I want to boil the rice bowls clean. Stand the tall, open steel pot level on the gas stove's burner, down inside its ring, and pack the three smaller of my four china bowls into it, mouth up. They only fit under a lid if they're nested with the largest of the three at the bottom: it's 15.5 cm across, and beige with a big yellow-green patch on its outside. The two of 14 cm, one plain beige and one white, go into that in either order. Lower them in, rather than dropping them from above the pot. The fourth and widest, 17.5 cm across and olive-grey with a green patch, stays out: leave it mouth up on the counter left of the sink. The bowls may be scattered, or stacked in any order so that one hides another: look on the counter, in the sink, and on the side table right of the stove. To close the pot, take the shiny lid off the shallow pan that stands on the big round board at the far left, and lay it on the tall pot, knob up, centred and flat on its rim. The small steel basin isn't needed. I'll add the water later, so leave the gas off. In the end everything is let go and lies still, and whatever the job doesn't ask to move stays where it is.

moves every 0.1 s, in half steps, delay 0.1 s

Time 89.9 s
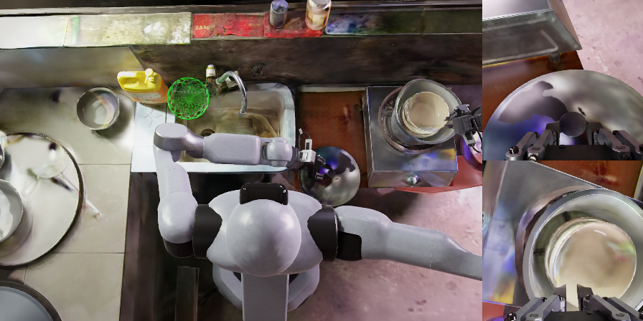C578 R644806339493596527472472592013e630714233 L566872310571569485479500402030e425798323

R457490487496486502513 L500500500500500500526
R416480477490472505539 L500500500500500500523
R390474467486462505532 L496506502500500502507e505478518
R372486464486452505526 L496506502e507472522
R367502460484446503511 L494506502
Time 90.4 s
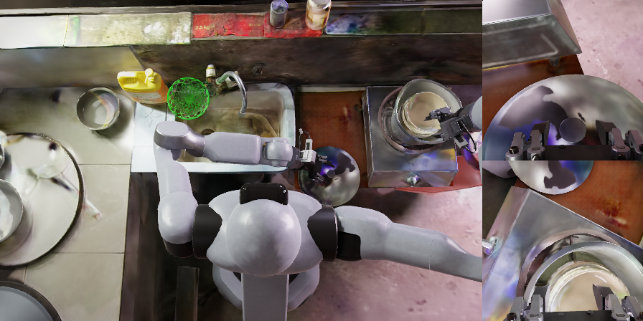C578 R626802333485598516453479586052e629712234 L566871310571568485479500402054e426796325

R371530460484448501505e502490534 L496504498
R378550463484450501500e507494548
R394580462484460501500 L484488505e493464518
R406602470486468501500 L472474508e479450521
R408612470488480501500 L445448515
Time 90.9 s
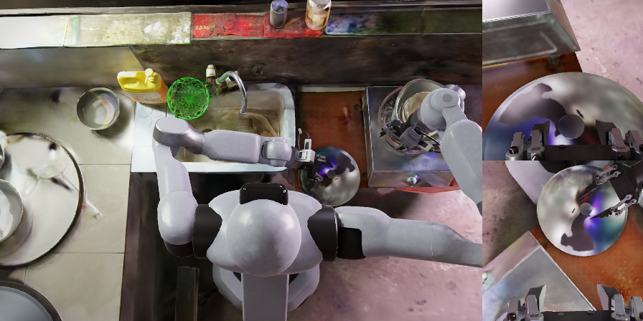C578 R598814324482598496422489562059e631713244 L564870310571569485479500402054e424792326

R410612469488490501500e519542581 L425430513
R410612469486496501500e504520596 L403426516
R416612467486500499500 L397428514
R418608467488508501500 L391434515
R422604467488514501500 L391434513
